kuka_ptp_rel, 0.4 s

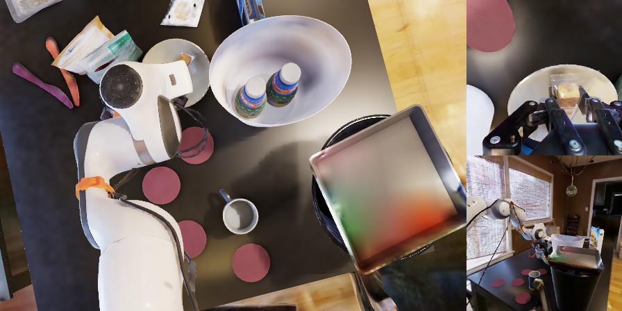R joints 14 49 -7 -85 -5 143 45, 756 88 74, 19 -11 -98, 51 86 0, 28. Camera 519 -25 1153, 8 -3 -100, -2 -100 3

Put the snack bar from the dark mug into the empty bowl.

PTP_REL {A1 0.09, A2 0.31, A3 -0.11, A4 0.32, A5 -0.04, A6 0.00, A7 0.24}
GRIP(52.4)
